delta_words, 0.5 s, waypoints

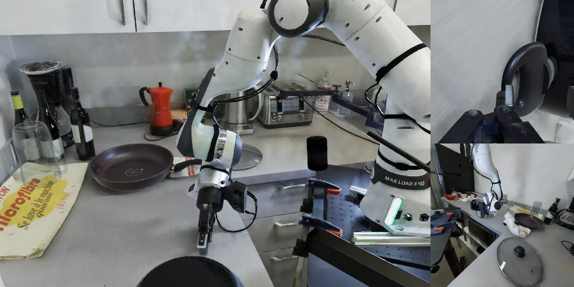R -33 590 640, -14 46 -88, -7 -89 -45, 50. Camera 631, 0 42 91, 100 0 0

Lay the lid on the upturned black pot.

R right 8 up 93 away 36 tipnear 1 ccw 1 open 20
